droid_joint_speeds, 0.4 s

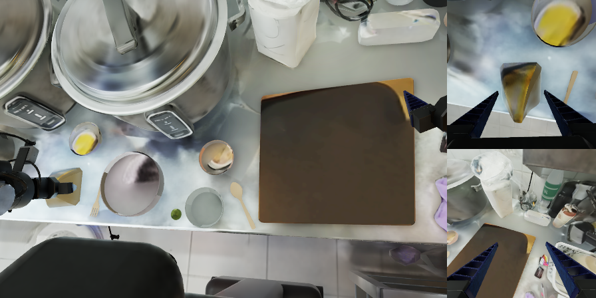R joints 4 -72 -34 -108 -93 64 -108, 441 -414 267, 75 31 -58, 39 -92 1, 103. L joints 15 63 19 -116 55 84 74, 272 493 44, 24 15 -96, 9 -99 -13, 103. Camera 158 -197 851, 26 24 -93, 6 -97 -23

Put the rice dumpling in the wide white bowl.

[0.00, 0.00, 0.00, 0.00, 0.00, 0.00, 0.00, 0.00, -0.03, -0.02, -0.07, 0.05, -0.04, -0.04, 0.01, 0.00]
